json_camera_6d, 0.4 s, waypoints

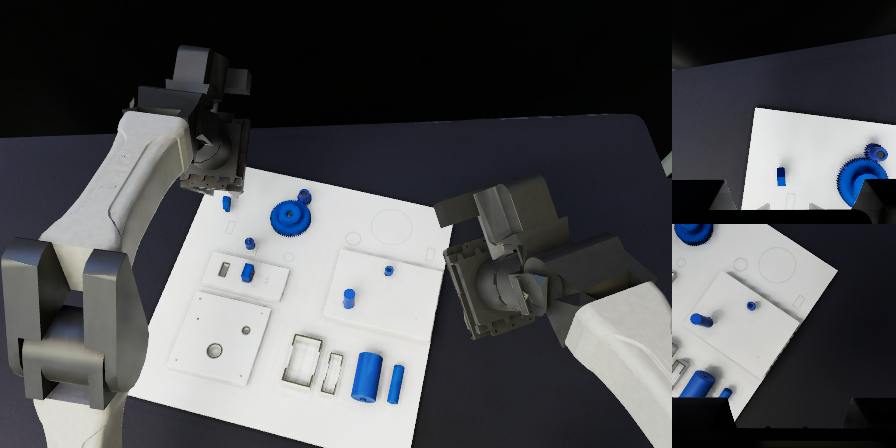R 172 112 723, -14 11 98, 94 -30 17, 28. L -161 -46 880, 6 9 99, 99 9 -7, 34. Camera 820, 0 -49 -87
{"right": {"position": [0.172, 0.112, 0.723], "rotation": [-0.312, -0.948, 0.064, 0.939, -0.298, 0.169], "gripper": 0.028}, "left": {"position": [-0.161, -0.046, 0.880], "rotation": [0.096, -0.992, 0.083, 0.993, 0.090, -0.071], "gripper": 0.034}}

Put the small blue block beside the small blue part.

{"right": {"position": [0.172, 0.113, 0.723], "rotation": [-0.317, -0.947, 0.060, 0.937, -0.303, 0.172], "gripper": 0.027}, "left": {"position": [-0.167, -0.035, 0.900], "rotation": [0.071, -0.990, 0.120, 0.997, 0.067, -0.039], "gripper": 0.034}}
